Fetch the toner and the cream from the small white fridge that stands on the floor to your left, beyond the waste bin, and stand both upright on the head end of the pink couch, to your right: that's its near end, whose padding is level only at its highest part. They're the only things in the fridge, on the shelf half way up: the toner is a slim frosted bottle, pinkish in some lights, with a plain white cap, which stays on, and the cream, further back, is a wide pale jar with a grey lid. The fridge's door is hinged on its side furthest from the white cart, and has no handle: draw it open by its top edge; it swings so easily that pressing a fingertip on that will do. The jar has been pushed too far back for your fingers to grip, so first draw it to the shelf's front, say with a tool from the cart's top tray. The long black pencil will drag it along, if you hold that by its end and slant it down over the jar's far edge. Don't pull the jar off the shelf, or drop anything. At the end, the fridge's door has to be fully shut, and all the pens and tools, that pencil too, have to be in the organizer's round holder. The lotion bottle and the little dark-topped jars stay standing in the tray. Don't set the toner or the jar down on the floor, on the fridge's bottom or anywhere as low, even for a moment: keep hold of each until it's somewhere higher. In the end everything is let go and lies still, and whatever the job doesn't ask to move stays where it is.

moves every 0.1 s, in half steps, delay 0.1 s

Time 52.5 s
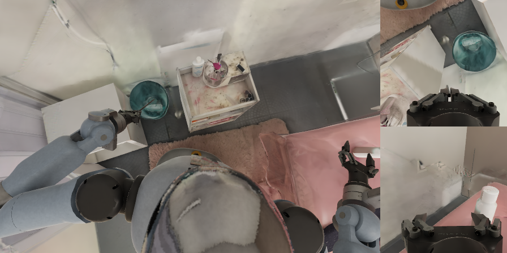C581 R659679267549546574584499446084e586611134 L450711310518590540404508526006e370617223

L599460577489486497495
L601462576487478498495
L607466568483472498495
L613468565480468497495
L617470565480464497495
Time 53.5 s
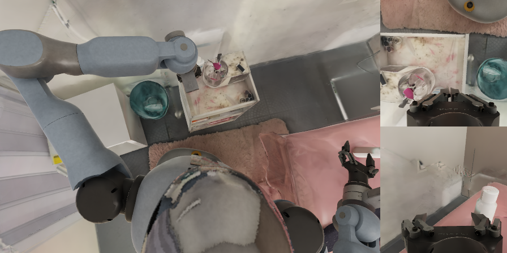C581 R659679267549546574584499446084e586611134 L508695339511598514406515469006e413600311

L616474570482458496495
L611480566481460495495
L601492565481466495495
L593496567482468496495e615506516
L570500555487474498495e594500509
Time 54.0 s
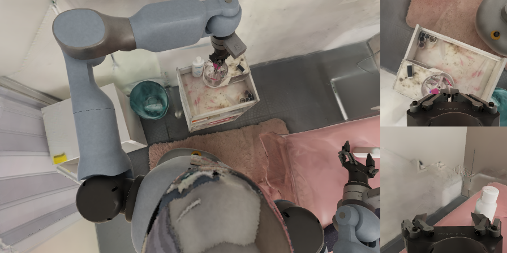C581 R659679267549546574584499446084e586611134 L537690353513599500422510439006e443599321

L549498550493480499495
L522500527495490498495
L507504508
hold
L500502496
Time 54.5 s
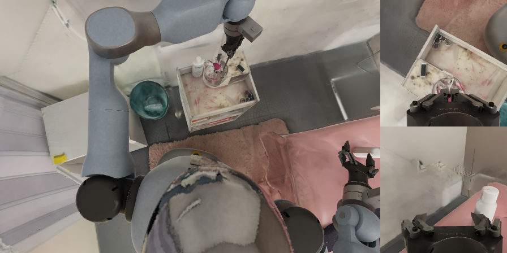C581 R659679267549546574584499446084e586611134 L546690361514599497429508430006e456600322

L500502496
L500502496
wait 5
L502522499
L504544500497500499495
L504570502
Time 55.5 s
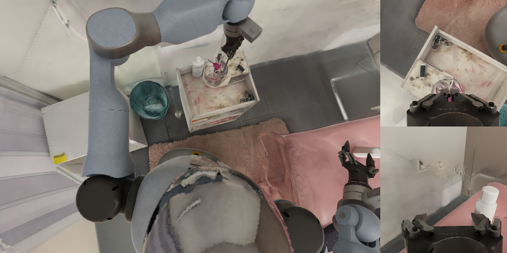C581 R659679267549546574584499446084e586611134 L547693360515599495429507430006e457602322

L504582507
L502590508
L502592508
L502586508
L502580508
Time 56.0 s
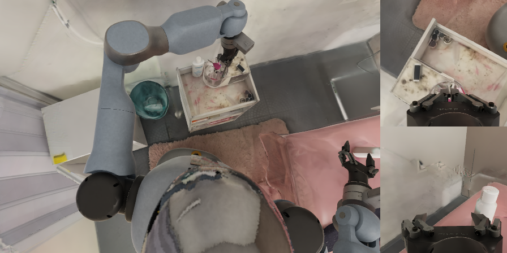C581 R659679267549546574584499446084e586611134 L548713362515599494429507430006e460613323

L502562508
L499550507
L500538509
L501538506
L500522504
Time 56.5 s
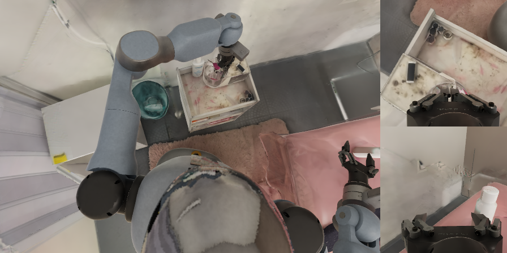C581 R659679267549546574584499446084e586611134 L548727363515599494429506430006e464621322

L499508503
L500500504
L502498503
L502498503
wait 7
L500500500499500498514
L500500500499500498513
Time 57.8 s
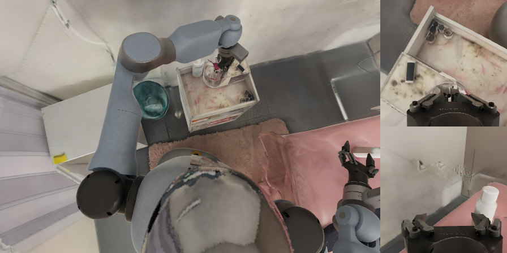C581 R659679267549546574584499446084e586611134 L548729363515599494429507430007e465622322

L498502501500500500511
L499502498
hold
hold
hold
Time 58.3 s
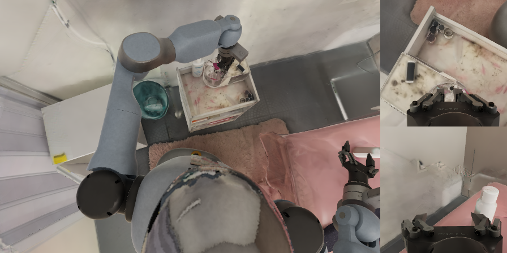C581 R659679267549546574584499446084e586611134 L548729363515599494429507430018e464622322

L496474500
L492448502
L475422500502504499500
L459416493504508500500
L425420478510516501500
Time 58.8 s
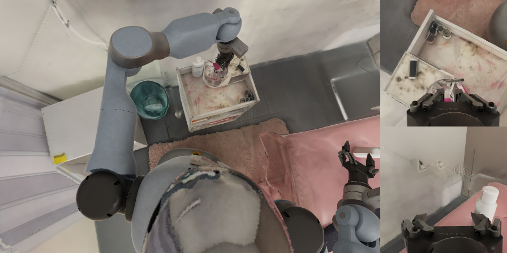C581 R659679267549546574584499446084e586611134 L544719364515599495428508431018e458616323

L404426465515524503500
L386452452519532505500
L386474440520538507500
L383500428522542506509
L382512426525544507509
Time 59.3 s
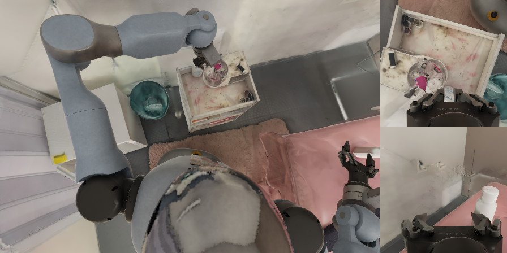C581 R659679267549546574584499446084e586611134 L517706357512599509414514452019e429601317

L379522419523546508511
L383520419523546508507
L381520423524544505509
L384518421524544505507
L381520420522544506509e376510375
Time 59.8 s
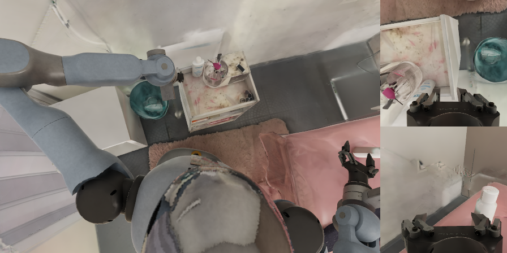C581 R659679267549546574584499446084e586611134 L485710342512595529401515493033e398599298

L384518421522544506506e376532342
L385522423522538506509
L392524423521532504507
L400532421517522502509
L403538422517514502507e506616205
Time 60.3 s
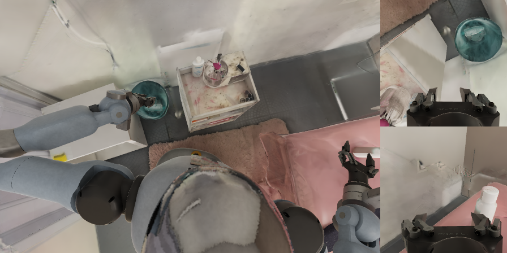C581 R659679267549546574584499446084e586611134 L455716325519588543405505531045e370614249

L402550415513502502509
L399560408507494505507
L410570406505484504510e533446392
L417576407502476503507e528450424
L424586398498468501510
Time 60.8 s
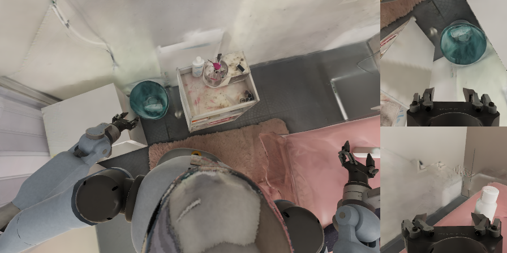C581 R659679267549546574584499446084e586611134 L433728305516583554404500529058e376622199

L427588399498462501507
L430590397498460501509
L432588400498460501506
L431588403498458501510
L430588404498458501507
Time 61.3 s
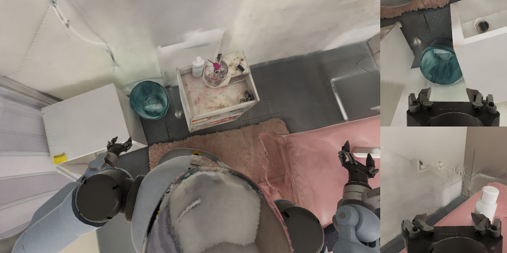C581 R659679267549546574584499446084e586611134 L416749281498582557400500496071e386623183

L433596414500460500510e541546463
L434600425501462502507e540560473
L441612441499464503505
L449620455498466501500
L454628480503468501500
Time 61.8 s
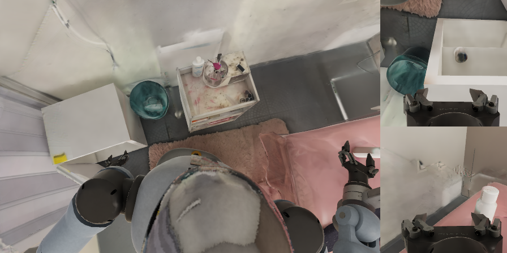C581 R659679267549546574584499446084e586611134 L402774263479582553407501463081e398638175

L458636491503470501500
L463638503500472500500e546620541
L460634511500474500500e541614557
L460626527501480502500
L460622532501484502500
